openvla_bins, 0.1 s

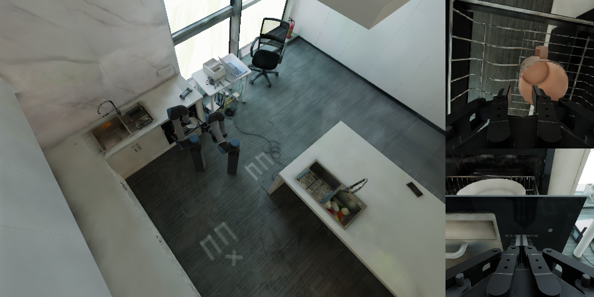R -265 -304 3171, -56 -37 74, 77 -57 29, 1. L -634 -280 3147, -1 44 90, -76 -59 28, 30. Camera 2874, 0 -45 -89

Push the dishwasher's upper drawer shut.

125 125 129 128 128 128 0 128 127 124 128 128 128 89
